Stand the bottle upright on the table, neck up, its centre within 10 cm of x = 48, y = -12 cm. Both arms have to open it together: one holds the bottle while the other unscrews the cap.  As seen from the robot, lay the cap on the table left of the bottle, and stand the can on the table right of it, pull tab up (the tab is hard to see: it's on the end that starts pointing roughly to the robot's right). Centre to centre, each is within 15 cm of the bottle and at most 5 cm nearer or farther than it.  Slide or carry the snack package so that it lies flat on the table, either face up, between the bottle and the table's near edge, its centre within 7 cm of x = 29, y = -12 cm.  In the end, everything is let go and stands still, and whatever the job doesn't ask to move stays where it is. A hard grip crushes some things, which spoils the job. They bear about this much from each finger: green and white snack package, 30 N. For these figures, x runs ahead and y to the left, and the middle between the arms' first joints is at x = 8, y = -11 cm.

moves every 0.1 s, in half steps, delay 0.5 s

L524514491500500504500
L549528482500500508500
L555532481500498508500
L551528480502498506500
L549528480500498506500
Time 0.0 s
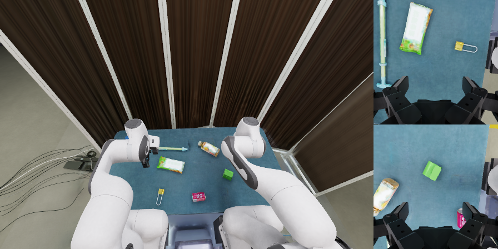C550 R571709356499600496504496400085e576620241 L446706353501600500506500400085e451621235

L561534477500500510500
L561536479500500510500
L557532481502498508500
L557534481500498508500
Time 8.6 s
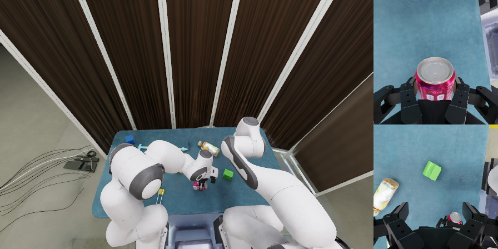C550 R571709356499600496504496400085e576620241 L528765334502598478475479406050e458620303

L512494549485518471490
L514496549485518471490
L514496547485518471490
L514496549487516471490
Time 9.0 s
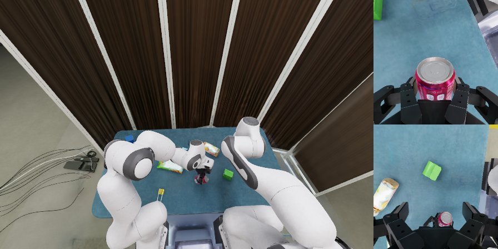C550 R571709356499600496504496400085e576620241 L531763345521591466457477413050e445628318

L510496545487516471490
L512496545485518471490
L512496539485518471490
L512498539485518471490
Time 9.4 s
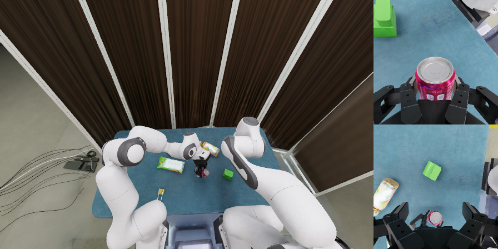C550 R571709356499600496504496400085e576620241 L534762354533583455443479420050e435638329

L512502535487516471490
L511506531485518471490
L509516522487516473490
L507518514489512479490
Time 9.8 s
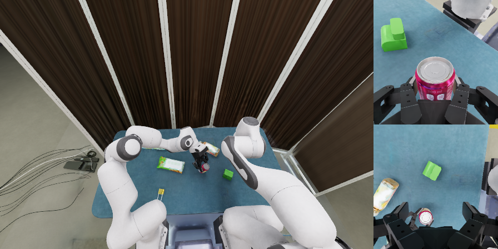C550 R571709356499600496504496400085e576620241 L536762364544567441428487431050e428655339

L506512508495506488490
L502506504498504494490
L500506502
L502512500
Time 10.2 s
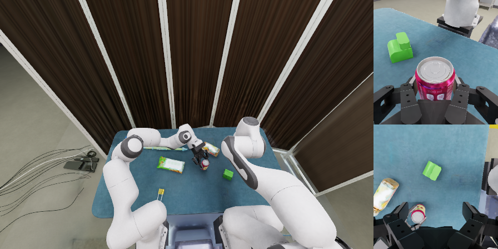C550 R571709356499600496504496400085e576620241 L538764370549551429419497442050e427670346

L502514500
L502514502
L502510502
L502506502
